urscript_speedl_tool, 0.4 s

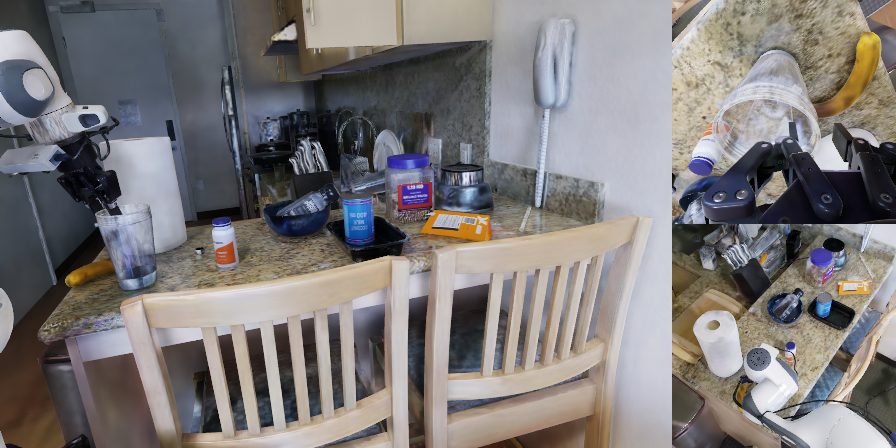R -482 196 848, 14 95 27, -92 3 39, 38. Camera 347, -2 29 96, 100 8 0

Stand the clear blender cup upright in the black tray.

speedl(in_tool([0.000, 0.000, -0.001, 0.00, 0.00, 0.00]), a=5)
rq_move(140)
